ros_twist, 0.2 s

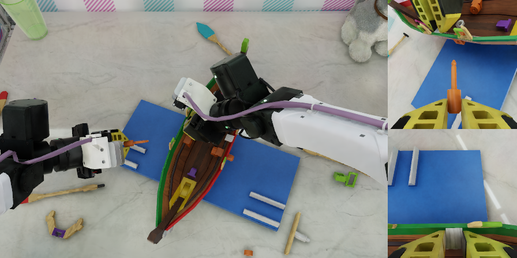R 349 27 93, 26 63 -73, 93 -38 0, 14. L 289 161 115, 41 -75 -52, -86 -13 -49, 11. Camera 12 2 714, 46 3 -89, 1 -100 -2

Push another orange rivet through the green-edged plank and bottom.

right_twist: {linear: {x: 0.000, y: -0.002, z: 0.000}, angular: {x: -0.01, y: 0.01, z: -0.01}}
right_gripper: {position: 0.000}
left_twist: {linear: {x: 0.110, y: -0.088, z: -0.064}, angular: {x: 0.13, y: -0.54, z: -1.13}}
left_gripper: {position: 0.000}
